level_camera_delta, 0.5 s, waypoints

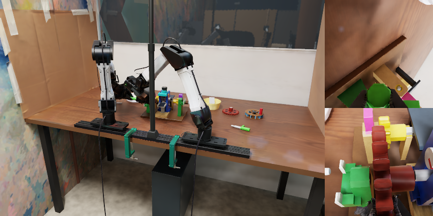R -72 473 1339, 26 56 79, 95 1 -31, 11. L -196 485 1425, 64 65 41, 23 -67 71, 17. Camera 575, 0 36 93, 100 0 0

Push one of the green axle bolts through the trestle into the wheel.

R499497502501500501489 L510513490498500496483
